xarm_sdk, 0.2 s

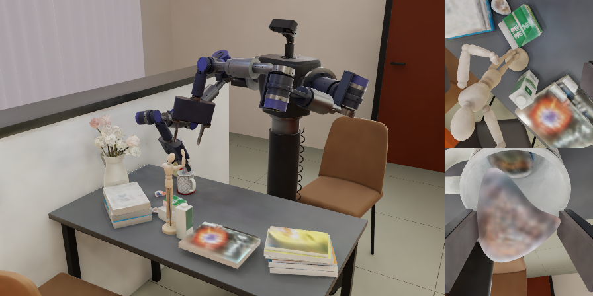R 449 -137 126, -45 -4 -89, 9 -100 0, 54. L 557 87 346, 22 -9 -97, -92 32 -24, 90. Camera 1327 1480 891, -53 -78 -34, -83 56 0
right.set_servo_cartesian([448.9, -136.6, 125.5, -179.9, 27.0, 5.4])
right.set_gripper_position(505)
left.set_servo_cartesian([557.4, 87.5, 345.8, -166.3, -0.7, -109.4])
left.set_gripper_position(845)

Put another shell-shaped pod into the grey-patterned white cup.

right.set_servo_cartesian([448.9, -136.7, 121.0, -179.9, 26.9, 5.5])
right.set_gripper_position(630)
left.set_servo_cartesian([557.6, 87.5, 345.9, -166.3, -0.7, -109.4])
left.set_gripper_position(850)
